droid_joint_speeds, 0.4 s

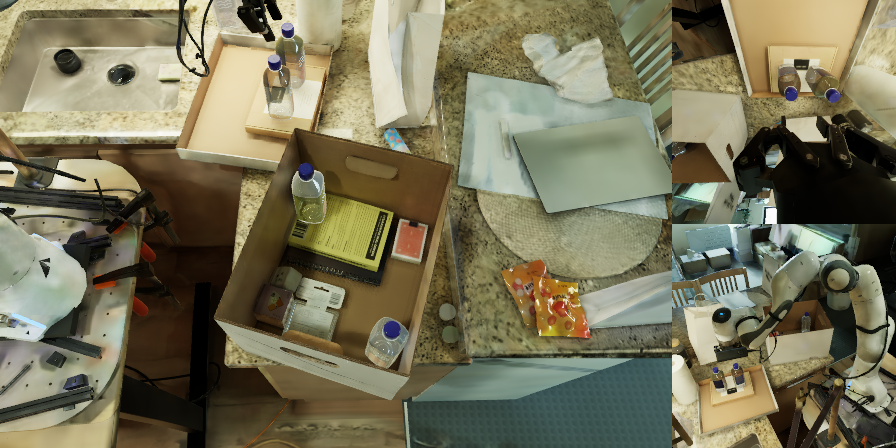R joints 26 25 29 -110 -43 134 98, 427 495 285, 32 -5 -95, 24 97 3, 58. Camera 499 -314 976, 3 45 -89, 100 -7 1

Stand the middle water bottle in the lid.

[0.01, 0.00, -0.01, 0.01, 0.02, -0.01, -0.02, 0.35]
